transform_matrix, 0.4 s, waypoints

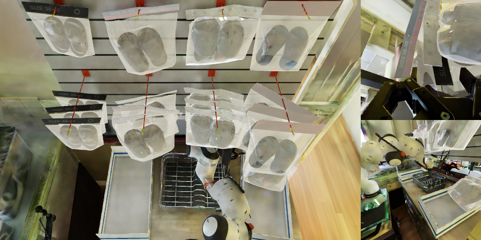R 759 -332 214, 25 -91 -32, -61 10 -79, 65. Camera -16 2 1504, 59 2 -80, 3 -100 0
matrix: -0.750 -0.611 0.255 0.759 -0.394 0.102 -0.914 -0.332 0.532 -0.785 -0.317 0.214; gripper: 0.065

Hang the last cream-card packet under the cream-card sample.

matrix: -0.726 -0.642 0.245 0.791 -0.417 0.128 -0.900 -0.415 0.546 -0.756 -0.361 0.182
